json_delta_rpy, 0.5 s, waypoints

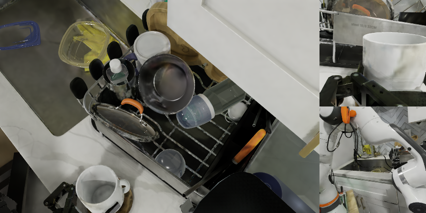R 591 -130 65, 73 69 -1, 68 -72 13, 80. Camera 692 -313 780, 3 46 -89, 100 -7 0

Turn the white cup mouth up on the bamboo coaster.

{"arm": {"position": {"x": 5.8, "y": -2.4, "z": -14.0}, "rotation": {"roll": 6.2, "pitch": 4.3, "yaw": -1.2}, "grip": 0.46}}
